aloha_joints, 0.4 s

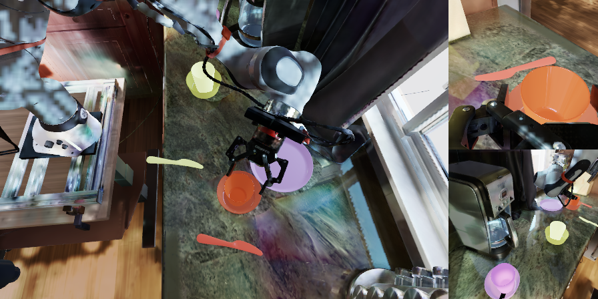R joints 4 38 -14 -93 -46 94 -44, 526 -286 94, -51 -74 -44, -81 58 -3, 88. Camera 463 -475 676, 3 45 -89, 100 -7 0
[0.062, 0.662, -0.240, -1.631, -0.802, 1.633, -0.766, 1.00]

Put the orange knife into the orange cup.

[-0.069, 0.535, -0.237, -1.637, -0.594, 1.661, -0.840, 1.00]
